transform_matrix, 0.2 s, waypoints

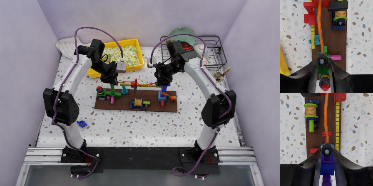R 339 -90 191, 2 67 -75, 100 -5 -1, 20. L 347 131 190, -1 -65 -76, -100 5 -2, 20. Camera -159 8 966, 49 -1 -87, 0 -100 1
right matrix: 0.045 0.999 0.021 0.339 0.745 -0.048 0.666 -0.090 0.666 -0.015 -0.746 0.191; gripper: 0.020
left matrix: -0.052 -0.999 -0.014 0.347 -0.760 0.049 -0.648 0.131 0.648 -0.023 -0.761 0.190; gripper: 0.020

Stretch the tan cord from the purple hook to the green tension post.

right matrix: 0.045 0.999 0.020 0.339 0.745 -0.047 0.665 -0.090 0.666 -0.015 -0.746 0.190; gripper: 0.006
left matrix: -0.053 -0.998 -0.014 0.347 -0.760 0.050 -0.648 0.131 0.648 -0.024 -0.761 0.190; gripper: 0.005
